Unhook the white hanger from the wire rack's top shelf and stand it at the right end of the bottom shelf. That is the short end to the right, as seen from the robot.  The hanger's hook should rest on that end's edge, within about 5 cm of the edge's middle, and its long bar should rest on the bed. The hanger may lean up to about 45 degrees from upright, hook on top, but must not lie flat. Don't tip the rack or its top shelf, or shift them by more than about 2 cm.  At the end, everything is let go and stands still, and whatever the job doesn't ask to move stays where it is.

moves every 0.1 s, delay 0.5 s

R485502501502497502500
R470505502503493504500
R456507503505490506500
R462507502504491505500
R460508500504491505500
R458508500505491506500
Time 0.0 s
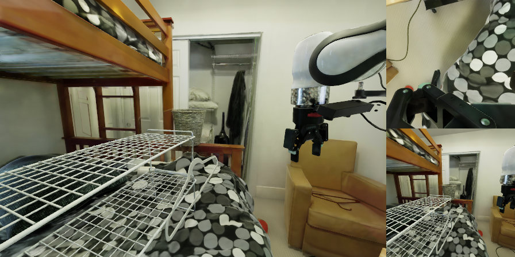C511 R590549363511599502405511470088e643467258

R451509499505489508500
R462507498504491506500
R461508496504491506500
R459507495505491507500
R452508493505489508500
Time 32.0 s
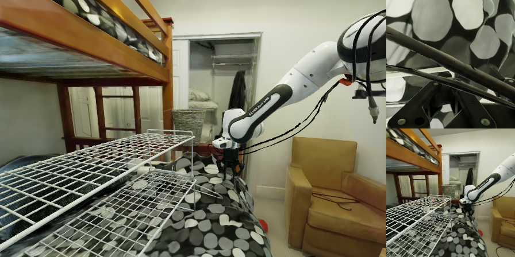C511 R548601425500600497587499452041e615471353

hold
hold
hold
hold
hold
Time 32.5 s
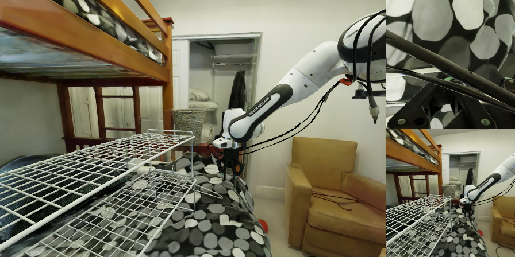C511 R548601425499600497588499452041e616471353

hold
hold
hold
hold
hold
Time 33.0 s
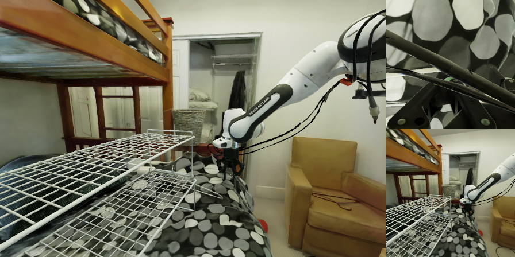C511 R548601425499600497588499452041e616471353

hold
hold
hold
hold
hold
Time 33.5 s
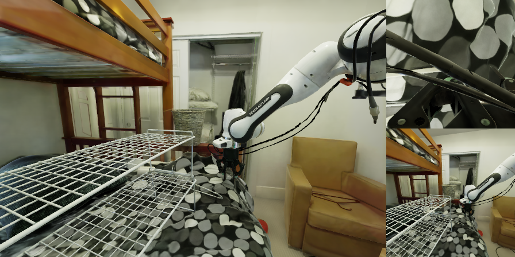C511 R548601425499600497588499452041e616471353

done
